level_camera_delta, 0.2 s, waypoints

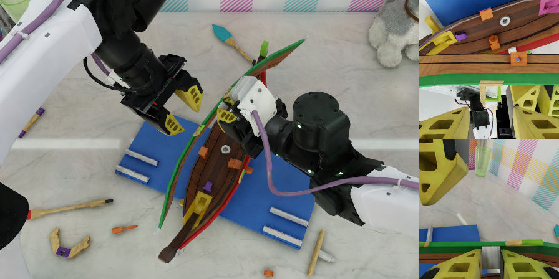R 17 526 332, -73 26 63, 61 -18 77, 13. L -50 491 298, 50 84 -19, 60 -18 78, 35. Camera 714, -2 89 46, 100 2 0

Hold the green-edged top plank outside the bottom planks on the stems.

R500500500500500500487 L500498499501502499500
